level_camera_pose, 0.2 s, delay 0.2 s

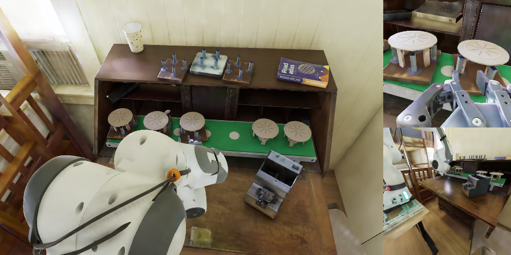R -62 796 591, -11 27 96, 99 -6 13, 33. Camera 947, -3 77 63, 100 4 0
R484699398489527596599494513033

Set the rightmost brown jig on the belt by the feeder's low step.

R484701398490524596599500511034
